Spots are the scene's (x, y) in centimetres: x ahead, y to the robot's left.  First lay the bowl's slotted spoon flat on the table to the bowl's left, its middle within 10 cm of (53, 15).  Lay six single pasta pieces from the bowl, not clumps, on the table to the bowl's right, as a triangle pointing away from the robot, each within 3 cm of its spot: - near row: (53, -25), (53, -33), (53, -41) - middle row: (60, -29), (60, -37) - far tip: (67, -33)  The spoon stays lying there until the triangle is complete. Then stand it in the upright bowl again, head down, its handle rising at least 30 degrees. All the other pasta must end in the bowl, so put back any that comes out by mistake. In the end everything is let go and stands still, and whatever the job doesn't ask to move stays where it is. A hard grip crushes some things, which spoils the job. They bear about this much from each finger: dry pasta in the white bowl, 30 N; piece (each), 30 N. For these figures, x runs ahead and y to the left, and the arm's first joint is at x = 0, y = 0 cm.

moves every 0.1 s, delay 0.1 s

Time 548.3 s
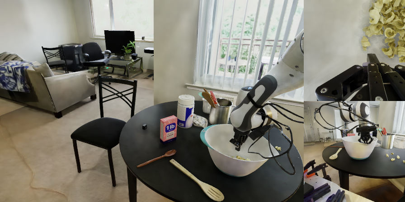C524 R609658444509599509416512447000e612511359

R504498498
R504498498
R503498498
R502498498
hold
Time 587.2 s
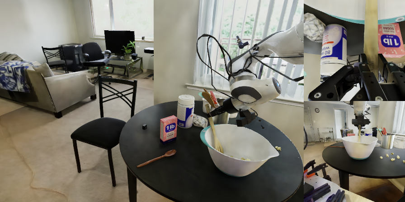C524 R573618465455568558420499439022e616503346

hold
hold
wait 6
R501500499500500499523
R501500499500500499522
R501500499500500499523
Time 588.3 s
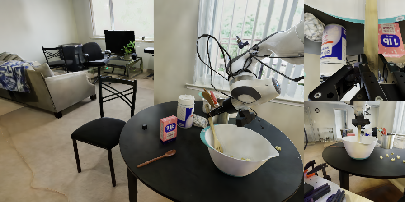C524 R573618465455568558420499439029e616503347

R501500499500500499516
R501500499500500499507
hold
hold
hold
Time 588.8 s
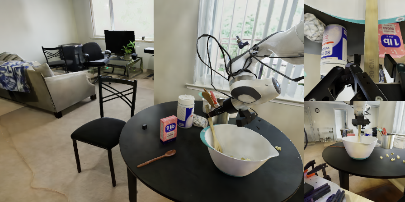C524 R574618465456568558420500439044e616502344

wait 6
R506490491
R512481483
R522467470
R528455458
R528455455
R525460455
R516474465
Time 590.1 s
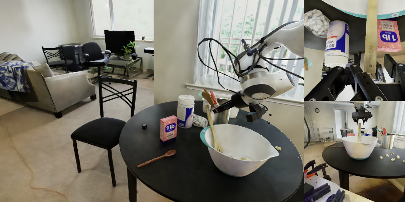C524 R582605457456568559421503439044e610497330

R508487475497501502500
R503496484497500503500
R501501491497500503500
R501502495497500503500
R500501497497500504500
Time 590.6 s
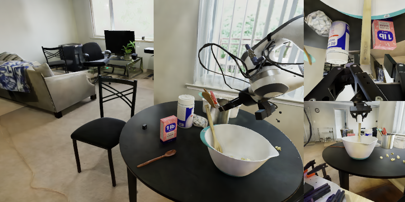C524 R584602451457568559421503439044e605495319

R500500498498500503500
hold
hold
hold
hold
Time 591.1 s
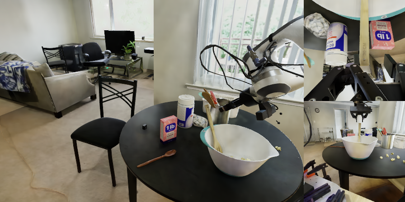C524 R584602451455568558420499439044e605495319

hold
hold
hold
hold
hold
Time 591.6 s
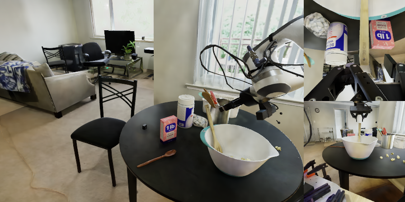C524 R584602451456568558420500439044e605495319

hold
hold
hold
hold
hold
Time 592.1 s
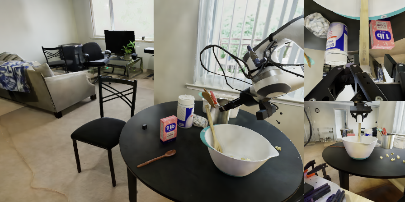C524 R584602451456568558420500439044e605495319

hold
hold
hold
hold
hold
